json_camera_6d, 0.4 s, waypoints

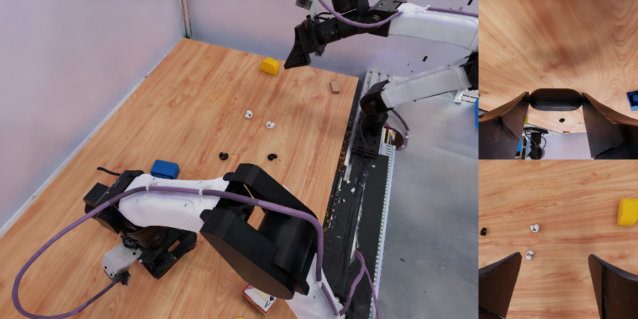R 152 -291 887, -82 10 56, 41 -58 71, 92. L -132 169 685, 8 52 85, -72 -56 41, 68. Camera 700, 0 -61 -79
{"right": {"position": [0.152, -0.291, 0.887], "rotation": [-0.397, -0.810, -0.430, 0.410, -0.576, 0.707], "gripper": 0.092}, "left": {"position": [-0.132, 0.169, 0.685], "rotation": [-0.690, 0.647, -0.326, -0.719, -0.560, 0.411], "gripper": 0.068}}

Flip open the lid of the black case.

{"right": {"position": [0.152, -0.291, 0.887], "rotation": [-0.397, -0.810, -0.431, 0.410, -0.576, 0.707], "gripper": 0.092}, "left": {"position": [-0.112, 0.157, 0.674], "rotation": [-0.992, 0.022, -0.125, -0.100, -0.739, 0.667], "gripper": 0.053}}
